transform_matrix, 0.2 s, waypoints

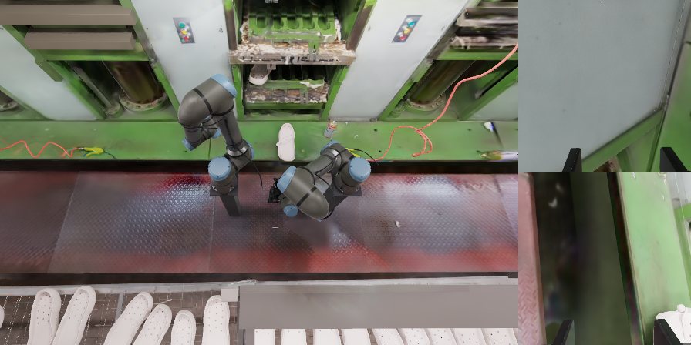R 69 53 101, 77 29 -57, 62 -12 78, 61. L 482 545 397, 67 30 -68, -69 -9 -72, 61. Camera -500 153 1663, 38 0 -92, 0 -100 0
right matrix: -0.158 0.617 0.771 0.069 0.949 -0.120 0.291 0.053 0.272 0.778 -0.566 0.101; gripper: 0.061
left matrix: 0.274 -0.693 0.666 0.482 -0.950 -0.089 0.299 0.545 -0.148 -0.715 -0.683 0.397; gripper: 0.061

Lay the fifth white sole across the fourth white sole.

right matrix: -0.159 0.618 0.770 0.069 0.950 -0.117 0.291 0.053 0.270 0.777 -0.568 0.101; gripper: 0.062
left matrix: 0.006 -0.708 0.707 0.507 -0.983 0.127 0.135 0.424 -0.185 -0.695 -0.695 0.380; gripper: 0.062
